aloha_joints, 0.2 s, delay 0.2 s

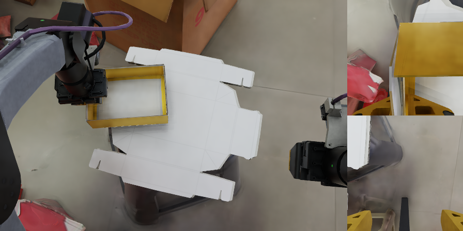R joints -2 74 55 -56 -1 -2, 261 -237 133, 27 0 -96, 1 -100 0, 56. L joints -2 116 83 -57 0 -11, 375 220 45, 0 -1 -100, 17 -98 1, 3. Camera 118 7 700, 34 4 -94, 10 -99 0
[-0.026, 2.028, 1.451, -0.988, 0.003, -0.201, 0.03, -0.031, 1.287, 0.964, -0.975, -0.011, -0.037, 0.60]

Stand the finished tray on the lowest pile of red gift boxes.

[0.127, 1.955, 1.441, -1.074, 0.010, -0.388, 0.00, -0.031, 1.287, 0.964, -0.975, -0.011, -0.037, 0.61]
